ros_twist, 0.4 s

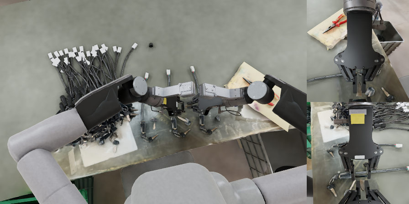R 324 -158 125, 21 72 -67, 96 -29 -1, 8. L 331 -126 107, -16 -63 -76, -97 24 0, 29. Camera 119 39 997, 28 -7 -96, -25 -97 0

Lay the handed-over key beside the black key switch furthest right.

right_twist: {linear: {x: 0.001, y: -0.001, z: -0.002}, angular: {x: 0.00, y: 0.01, z: 0.00}}
right_gripper: {position: 0.000}
left_twist: {linear: {x: 0.002, y: 0.000, z: 0.000}, angular: {x: 0.00, y: 0.00, z: 0.00}}
left_gripper: {position: 0.042}
